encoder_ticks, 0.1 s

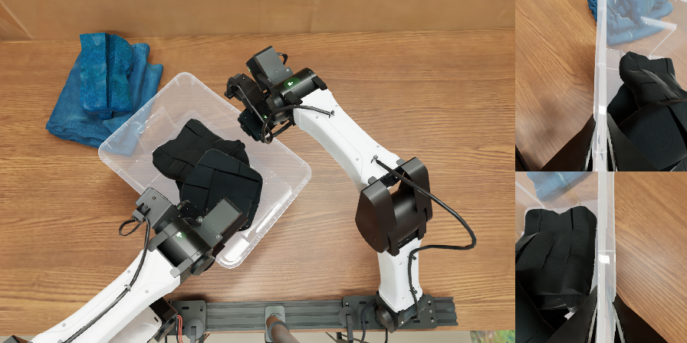R joints 31 123 109 -55 -18 -12, 405 53 135, 14 43 -89, 74 -64 -20, 10. L joints -45 62 45 -68 -42 -96, 200 209 149, 52 43 -74, 75 -65 15, 11. Camera 30 35 898, 33 -1 -94, -3 -100 0
2406,3442,3288,1417,1847,1908,10,1535,2757,2561,1279,1569,959,11

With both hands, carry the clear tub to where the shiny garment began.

2400,3427,3287,1423,1851,1914,0,1531,2751,2565,1283,1568,960,0
